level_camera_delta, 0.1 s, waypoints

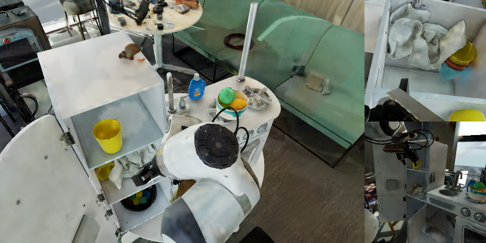R -75 583 359, -37 83 42, -76 -1 -65, 88. Camera 780, 0 75 66, 100 0 0

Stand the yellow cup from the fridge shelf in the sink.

R455442523513485513500
